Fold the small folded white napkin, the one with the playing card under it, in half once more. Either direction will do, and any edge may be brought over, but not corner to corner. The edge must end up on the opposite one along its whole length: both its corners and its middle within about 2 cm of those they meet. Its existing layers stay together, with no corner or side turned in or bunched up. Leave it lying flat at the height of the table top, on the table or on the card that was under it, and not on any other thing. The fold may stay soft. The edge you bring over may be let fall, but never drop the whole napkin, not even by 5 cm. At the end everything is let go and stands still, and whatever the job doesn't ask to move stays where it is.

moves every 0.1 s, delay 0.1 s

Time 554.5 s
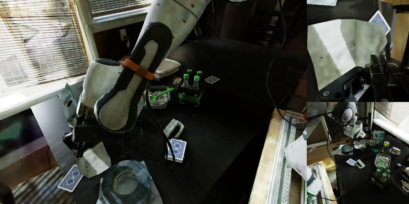C537 R429622332457588479424452456008e546499351

R518485495496496507492
R516486496497496505492
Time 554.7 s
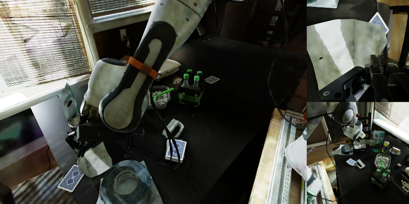C537 R431621332454586477426448456008e548498354

R513489494498497503492
R509490491499497502492
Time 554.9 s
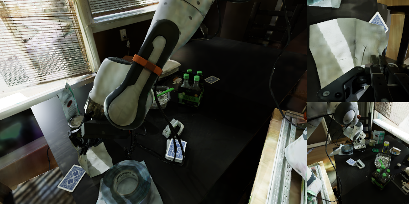C537 R432621333452584476427447457008e549498356

R506491489500496502492
R506490489500496502492
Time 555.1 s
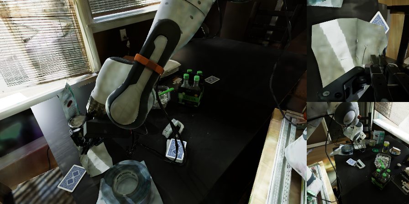C537 R433621334452584475427446457008e550498357

R506491490500496501492
R506492493
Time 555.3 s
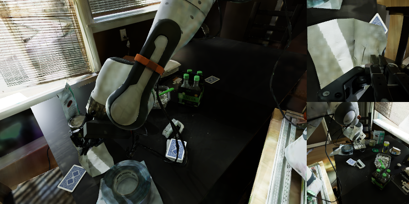C537 R433620332451584475429445457008e550498358

R505493497
R504495500
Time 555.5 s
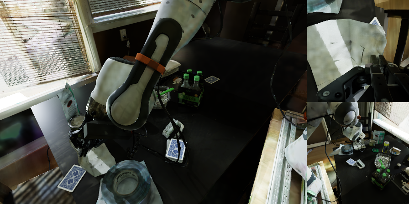C537 R433619331451583474430445456008e551497358

R503497501
R502499501
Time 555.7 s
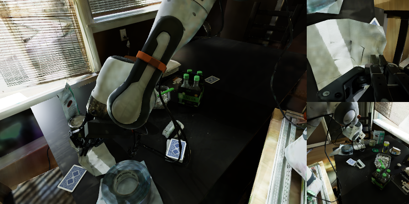C537 R434618331451583474430445455008e551497358

hold
hold
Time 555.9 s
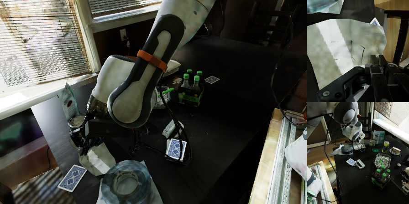C537 R434618331451583474430445455008e551496358

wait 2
R508502507496500506492
R516503514493500513492
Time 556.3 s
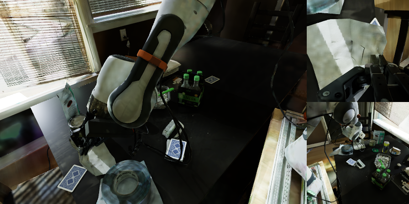C537 R435618331451583474430445455008e552496359

R523508521491500517492
R527516525490501519492
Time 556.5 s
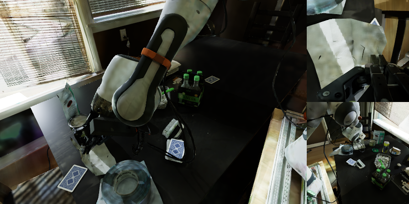C537 R437617333448580472433441456008e555497363

R524522522491501516492
R519523516492501514492
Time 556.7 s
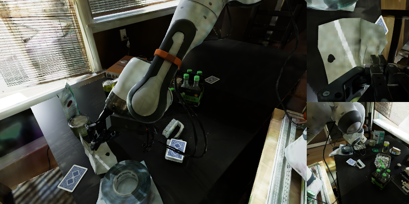C537 R441619337444577469436436458008e559501371

R512523508494501511492
R506520503496501508492
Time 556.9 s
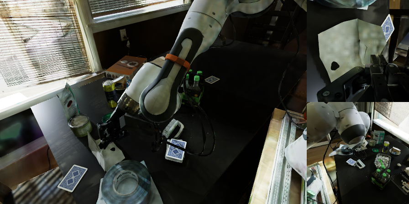C537 R448624341439572466440431460008e565509381

R501515500497501506492
R499513499498501505492
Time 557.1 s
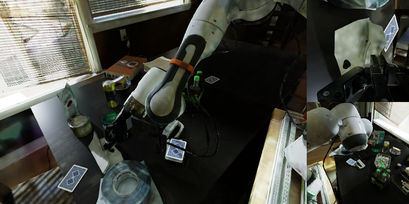C537 R450628342438570465441429462008e568513384

R499511501499501504492
R499511503499501504492
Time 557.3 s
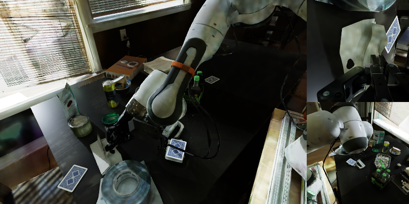C537 R451629342437570465442428462008e568516385

R500511504499501504492
R500512505499501504492
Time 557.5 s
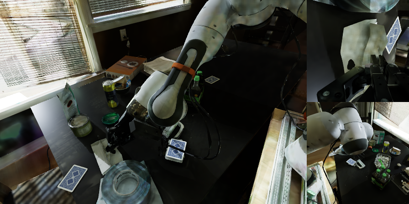C537 R451630342437569465442428462008e569516385

R500512505500501504492
R500513504500501503492
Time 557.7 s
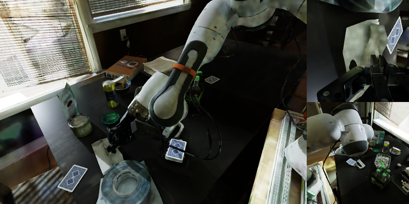C537 R452631343437569464442428462008e570518386

R500513504500501503492
R499510503500501503492
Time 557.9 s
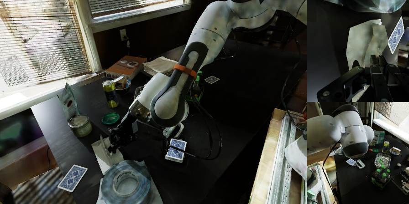C537 R453632343437569464442427462008e570519387

R497508503500501503492
R496507503500501503492
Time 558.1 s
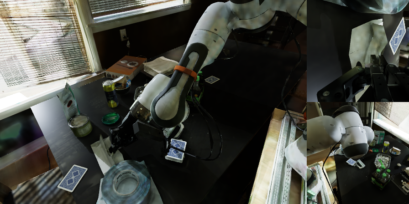C537 R453633343437569464442427463008e570519387

R496506503500501503492
R496506503500501503492
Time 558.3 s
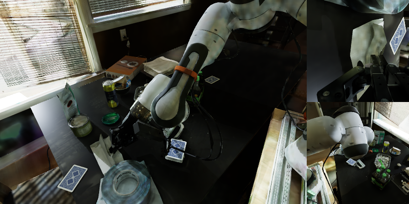C537 R453633343437569464442427463008e571520387

R496506503500501503492
R496506503
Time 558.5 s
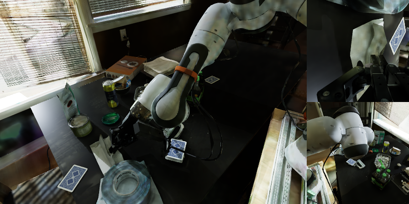C537 R453633343436568464443427462008e571520387

R497505502
R497503501
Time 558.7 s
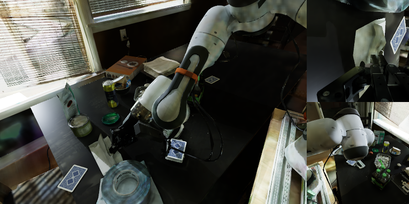C537 R453634343436568464444426462008e571522388

R498500500
R499499500
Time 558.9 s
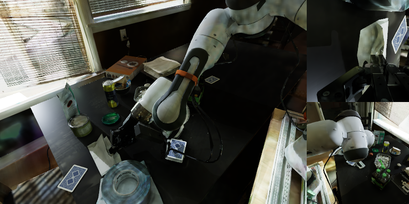C537 R453635344435567464444426463008e571523388

R499498500
R500498500
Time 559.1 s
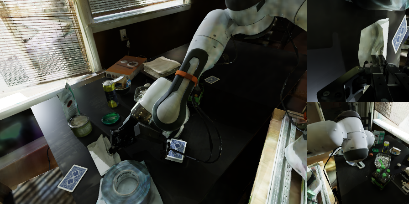C537 R452635344434567464444426463008e571524388

R500498499
R500498499
R500498499
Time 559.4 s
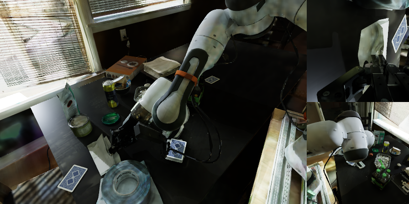C537 R452635344434567464444426463008e571524388

R500498499
R500498499
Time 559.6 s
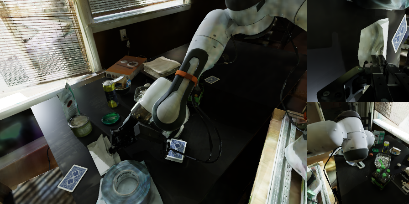C537 R452635344434567464444426463008e571524388

R500498499
R500498499500500500514
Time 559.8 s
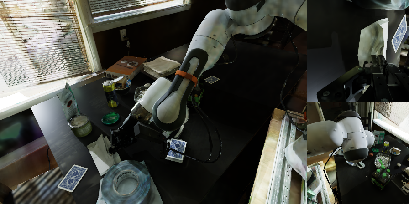C537 R452635344434567464444425463008e571524388

R501498499501500499512
R501499500501500499511
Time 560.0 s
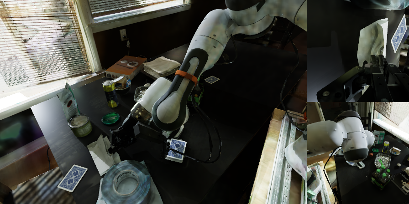C537 R452635344434566464444425464008e571524388

hold
R502501501
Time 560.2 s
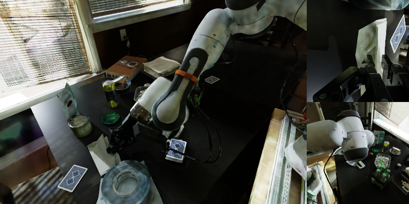C537 R452634344434567464444425463020e571523388

R503502501
R504503501
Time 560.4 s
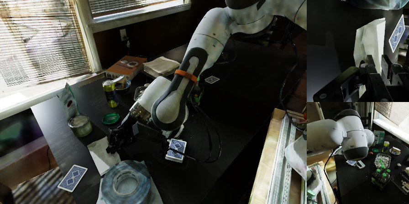C537 R451634343434567465444426463019e570523388

R504503501
R502502501
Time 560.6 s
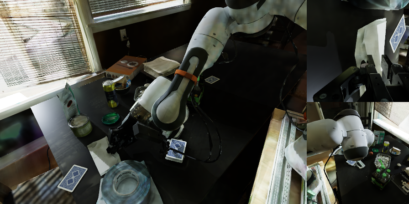C537 R452634344435567465444426463019e570523388

hold
hold
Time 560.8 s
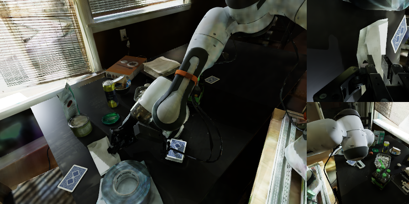C537 R452634344435567465444426463019e570522388

R506493503
R513486506
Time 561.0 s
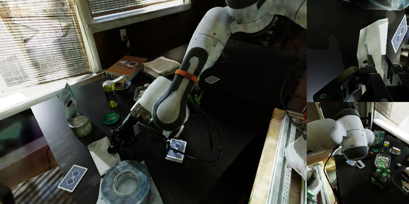C537 R452634344435567465444426463019e570522387

R519473509502500496525
R523462512504500492525
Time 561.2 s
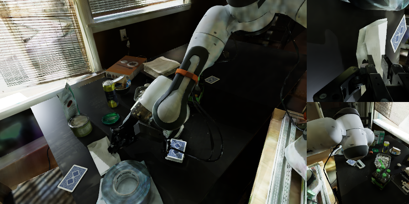C537 R453633344435568465443427463021e571520387

R522448511507500486540
R520438507509499481538
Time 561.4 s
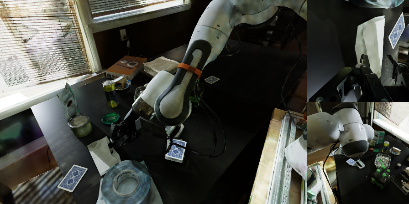C537 R455629347436570467441429462037e572513386

R516434503510498478540
R513434499511498478537
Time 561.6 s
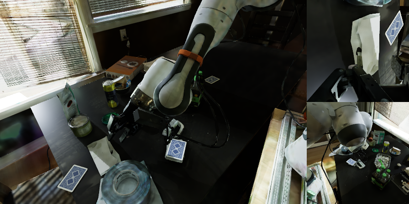C537 R457621348442576470436435460056e572501381

R512454498509499484527
R512474498506499490518
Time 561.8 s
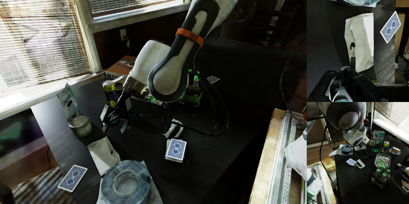C537 R457611348450582474430443456074e572487373

R512494498502499494509
R512506500499499496500
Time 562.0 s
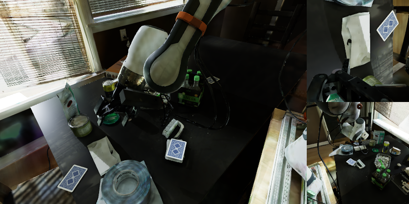C537 R458605348453585478428448454088e573480366

R508510501498498497500
R505509500498498498500
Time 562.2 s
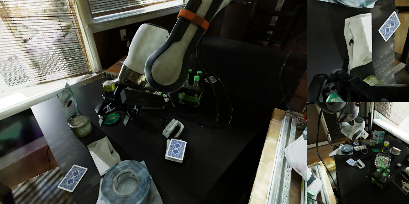C537 R459605348454586478427450454088e574478365

R502505499
R499503498
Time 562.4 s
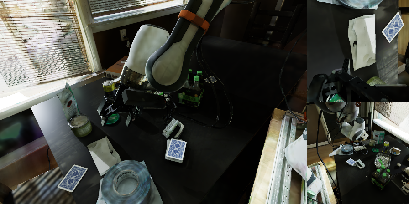C537 R461606349456587478426451454088e574479365

R497502498
R496500497
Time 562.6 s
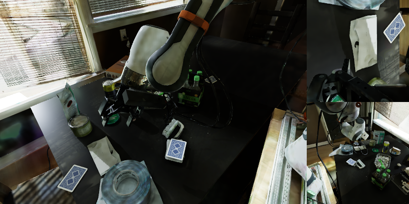C537 R461607349456587477425451455088e574479366

R496499498
R496498499
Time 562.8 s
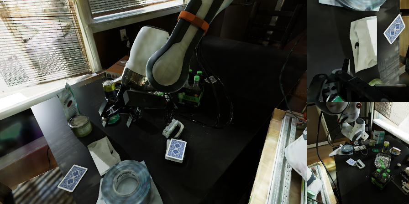C537 R461607348456587477426451454088e574479366

R496498500
R498499501
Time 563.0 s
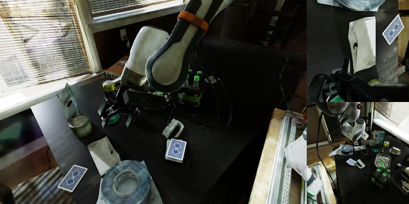C537 R461607348456587476427450454088e574480367

hold
hold
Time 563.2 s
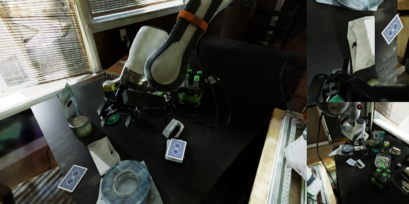C537 R460607348456586476427450454088e574480367

hold
hold
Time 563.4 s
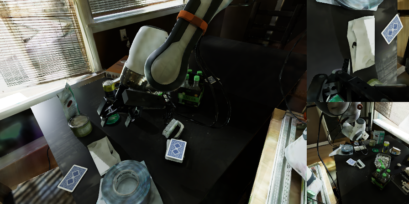C537 R460607348456586476427450454088e574480367

hold
hold
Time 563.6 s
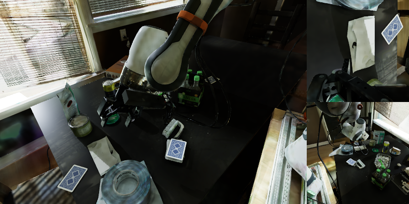C537 R460607348456586476427450454088e574480367

hold
hold
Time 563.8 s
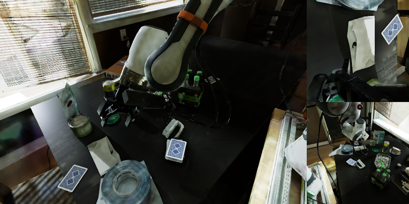C537 R460607348456586476427450453088e574480367

hold
hold
